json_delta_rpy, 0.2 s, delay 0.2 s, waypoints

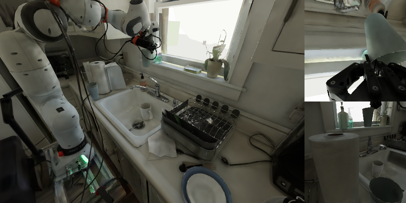R 677 112 394, 54 26 -80, -20 96 18, 6. Camera 6 -600 576, 58 61 -54, 72 -69 -1

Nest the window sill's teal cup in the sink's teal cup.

{"arm": {"position": {"x": -110.6, "y": 73.5, "z": -35.2}, "rotation": {"roll": -1.2, "pitch": -2.1, "yaw": 9.3}, "grip": 0.00}}
